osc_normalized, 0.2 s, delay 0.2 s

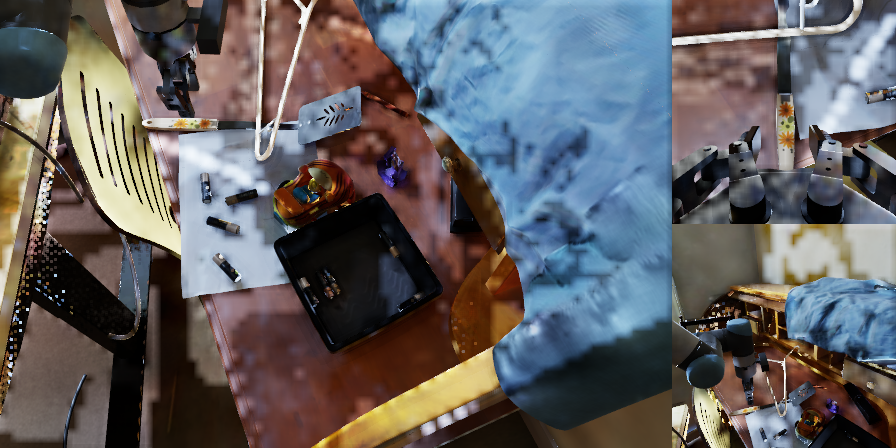R 397 149 74, -1 0 -100, -10 -99 0, 44. Camera 574 -409 704, 4 46 -89, 100 -8 0

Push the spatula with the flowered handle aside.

[-0.002, -0.004, -0.037, 0.000, 0.000, 0.000, -0.04]
